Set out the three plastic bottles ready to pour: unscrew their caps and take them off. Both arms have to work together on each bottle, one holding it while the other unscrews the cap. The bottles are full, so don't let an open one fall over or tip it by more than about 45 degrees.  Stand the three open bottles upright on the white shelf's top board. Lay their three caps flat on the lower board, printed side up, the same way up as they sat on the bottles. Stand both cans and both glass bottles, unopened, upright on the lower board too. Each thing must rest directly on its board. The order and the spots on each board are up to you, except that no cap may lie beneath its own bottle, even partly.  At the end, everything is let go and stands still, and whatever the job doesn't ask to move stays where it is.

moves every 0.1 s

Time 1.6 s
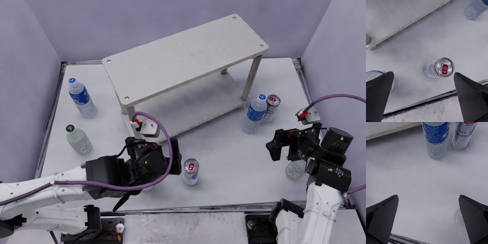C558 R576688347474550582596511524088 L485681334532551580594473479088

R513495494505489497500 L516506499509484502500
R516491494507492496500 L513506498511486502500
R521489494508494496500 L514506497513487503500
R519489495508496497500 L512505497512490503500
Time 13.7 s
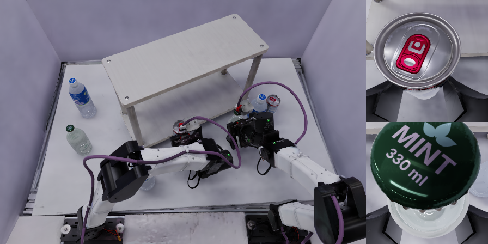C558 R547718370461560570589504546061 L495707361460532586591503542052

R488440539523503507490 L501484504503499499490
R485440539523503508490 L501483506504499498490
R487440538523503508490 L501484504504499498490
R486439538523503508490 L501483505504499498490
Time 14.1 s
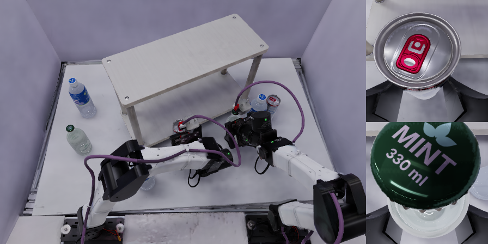C558 R545718371461560570589504546061 L494707361459532585590503543052

R488439539523503508490 L502483504504499498490
R489438538524503508490 L502484504504499498490
R488439538523503508490 L502484504504499499490
R486439538523503508490 L501484504503499499490
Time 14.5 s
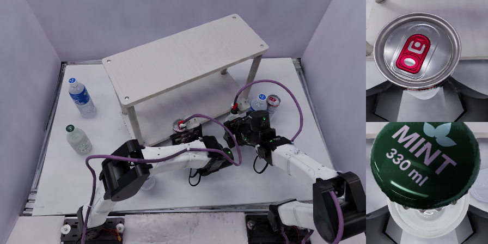C558 R545718372461560570589504546061 L495706362458532585590503543052

R486440538523503508490 L501485504503500499490
R488439538523503508490 L499489503
R487439538523503509490 L498492503
R488439538523503509490 L499492503
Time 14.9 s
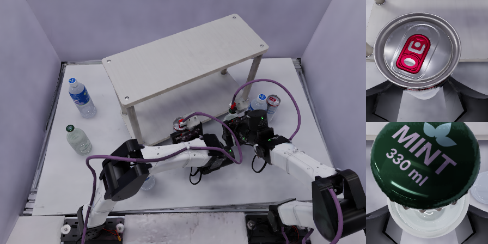C558 R543718372461561569588504547061 L495705362458532585590501544052

R488439537523503509490 L499492503
R487439538523503509490 L499491503503500500490
R487439537523503508490 L499491503
R488439538523503508490 L500491503
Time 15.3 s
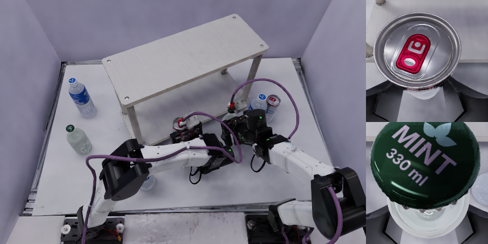C558 R542718373461561569588504547061 L495705363457532585590501545052

R489438537523503509490 L500492502
R490439537523504509490 L500492502
R490440536523504509490 L500492502
R490440536523503509490 L500492502
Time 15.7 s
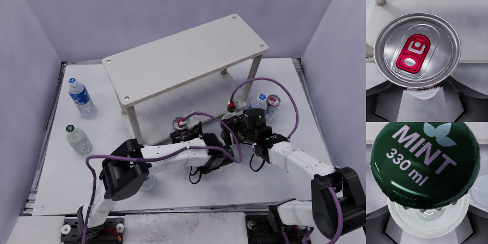C558 R542717374461559571589503546061 L495704363457531585590502544052

R490442535522503508490 L500492502
R491450529520502507490 L501494502
R494462521516501506490 L501495501
R496475512512500504490 L500497501
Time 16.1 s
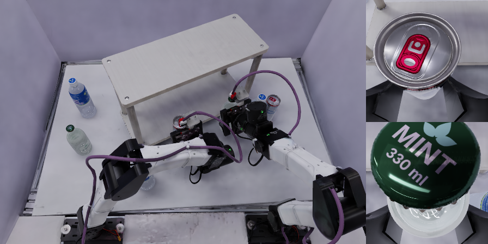C558 R540707381461549578590501544061 L495703363458530586590501544052

R497483507508500503490
R498487505506500502490
R499491503505500502490
R499496501
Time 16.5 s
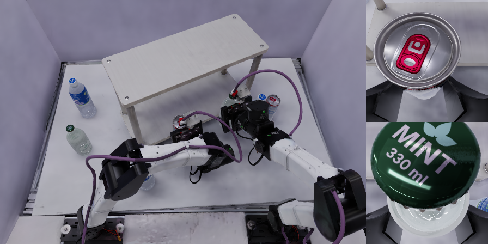C558 R539703382459542581590501544061 L495703363457530586590501544052

hold
R501504498
R501507497
R501508497
R501507497
R501507497
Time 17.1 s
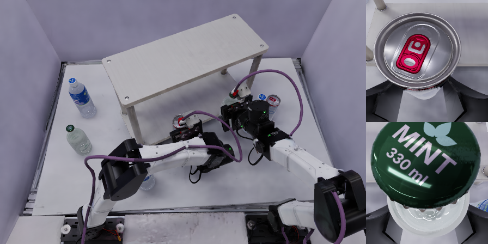C558 R539702383459541582590500544061 L495702363458530586590500544052

R501507497
R501505498
R500503499
hold
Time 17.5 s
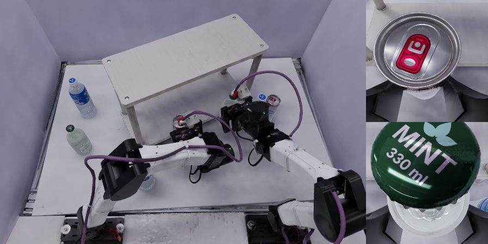C558 R539703382459542581590501544061 L495702364458530586590500544052

hold
R495500510 L499501508
R490498520 L497501516499501500490
R485498531 L493501525
R481494541 L490499529
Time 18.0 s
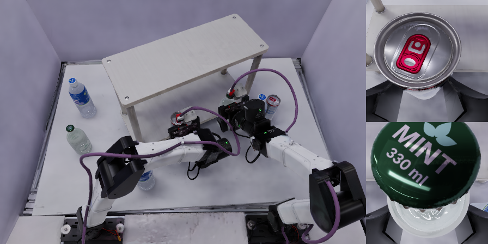C558 R537706385459546579589501545061 L492703368457530585589500545052

R478487548503501501490 L492496531
R476484551504501501490 L494496532501503500490
R475484552504501501490 L494497533501504500490
R476486552504501501490 L494497535501504499490
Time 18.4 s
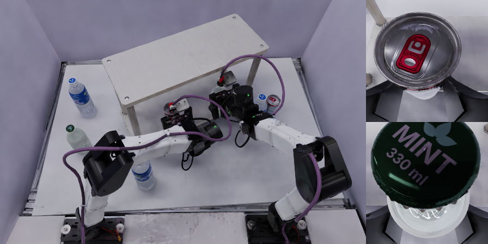C558 R531706398459545579589501545061 L486702377456530585589503545052

R477489550503501501490 L494496539501504499490
R477491550 L495495542501504497490
R484492536 L502497531500505497490
R485492533 L503498532500506496490
